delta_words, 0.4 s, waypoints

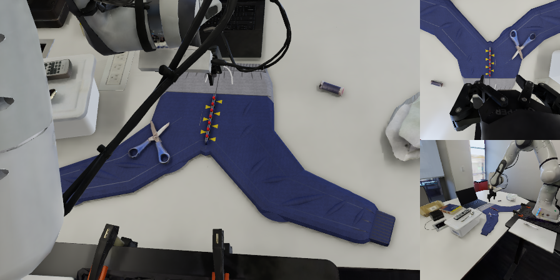R -131 697 584, 0 100 0, -99 0 15, 87. Camera 850, -11 85 52, 99 13 0

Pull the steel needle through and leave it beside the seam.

R away 1 tipaway 0 open 1
